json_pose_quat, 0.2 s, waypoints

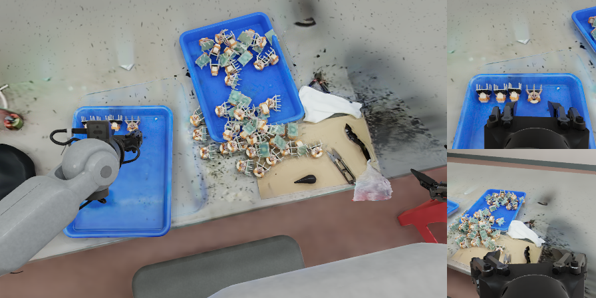R 290 -451 234, 74 31 -60, 37 -93 -2, 89. L 543 148 79, 56 -12 -82, -21 -98 0, 54. Camera 111 6 1116, 31 -7 -95, -22 -98 0
{"right": {"position": [0.290, -0.451, 0.234], "rotation": [0.093, -0.878, -0.163, -0.440], "gripper": 0.089}, "left": {"position": [0.543, 0.148, 0.079], "rotation": [0.030, 0.949, -0.101, 0.298], "gripper": 0.054}}

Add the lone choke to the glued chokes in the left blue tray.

{"left": {"position": [0.528, 0.146, 0.120], "rotation": [0.035, 0.948, -0.104, 0.299], "gripper": 0.089}}
